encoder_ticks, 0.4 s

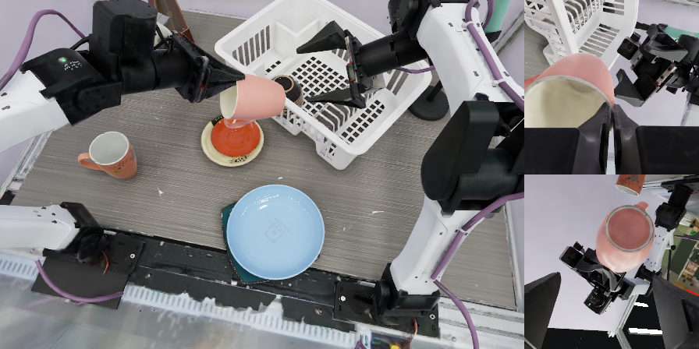R joints 11 113 107 -79 -57 71, 337 -76 251, -11 83 -54, -86 -35 -36, 89. L joints -34 67 59 -20 5 -87, 286 50 275, 68 -57 -46, 35 -29 89, 4. Camera -98 -68 715, 43 8 -90, 19 -98 1
2172,3334,3262,1153,1404,2852,89,1665,2808,2724,1823,2109,1058,4

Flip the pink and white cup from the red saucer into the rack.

2175,3335,3268,1134,1387,2862,89,1666,2785,2733,1891,2129,1037,0
